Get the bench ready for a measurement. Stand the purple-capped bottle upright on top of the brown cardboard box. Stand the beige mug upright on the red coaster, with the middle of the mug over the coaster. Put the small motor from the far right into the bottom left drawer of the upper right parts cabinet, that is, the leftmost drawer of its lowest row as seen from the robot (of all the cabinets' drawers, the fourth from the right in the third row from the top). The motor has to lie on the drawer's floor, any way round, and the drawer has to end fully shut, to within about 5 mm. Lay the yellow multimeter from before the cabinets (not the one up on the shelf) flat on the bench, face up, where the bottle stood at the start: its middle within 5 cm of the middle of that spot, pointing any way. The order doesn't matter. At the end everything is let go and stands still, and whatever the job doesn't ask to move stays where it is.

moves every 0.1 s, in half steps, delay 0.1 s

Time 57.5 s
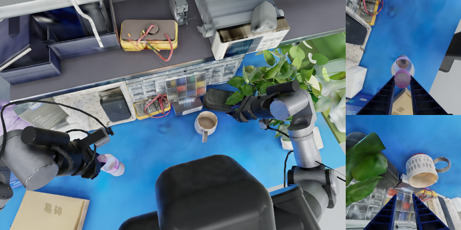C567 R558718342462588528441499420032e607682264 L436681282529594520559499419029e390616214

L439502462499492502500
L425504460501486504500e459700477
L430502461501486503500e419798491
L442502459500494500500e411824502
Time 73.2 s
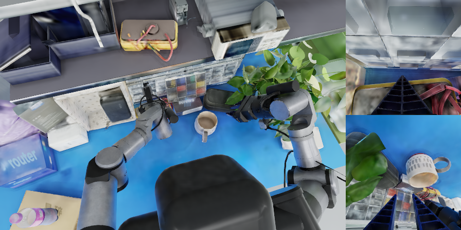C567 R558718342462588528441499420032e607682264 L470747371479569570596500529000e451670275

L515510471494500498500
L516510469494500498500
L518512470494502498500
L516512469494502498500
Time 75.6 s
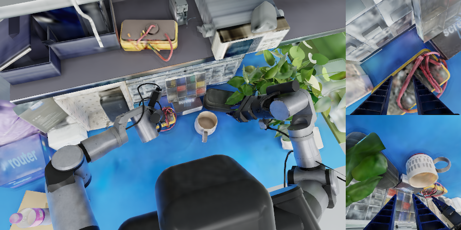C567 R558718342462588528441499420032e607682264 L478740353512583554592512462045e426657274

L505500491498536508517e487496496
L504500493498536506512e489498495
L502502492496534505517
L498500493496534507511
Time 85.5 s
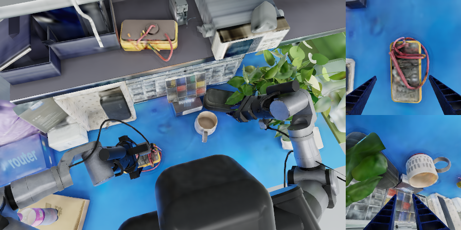C567 R558718342462588528441499420032e607682264 L462731300534590528531517407103e392641245

hold
hold
hold
hold
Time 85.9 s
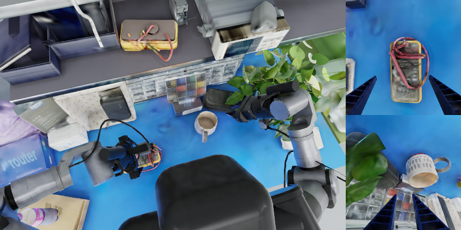C567 R558718342462588528441499420032e607682264 L462731300534590528531517407103e392641245

done
